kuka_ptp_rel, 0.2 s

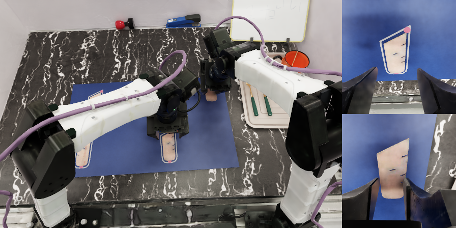R joints 24 117 91 -41 5 19, 417 -126 59, 41 7 -91, 7 -100 -5, 38. L joints -47 114 91 -59 -6 -52, 251 15 64, 15 -3 -99, 7 -100 4, 60. Camera 2 -1 702, 44 2 -90, 2 -100 -1

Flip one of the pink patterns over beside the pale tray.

R: PTP_REL {A1 0.02, A2 0.37, A3 -0.43, A4 0.72, A5 0.12, A6 0.02}
R: GRIP(33.4)
L: PTP_REL {A1 0.07, A2 0.25, A3 0.32, A4 -0.33, A5 0.11, A6 -0.09}
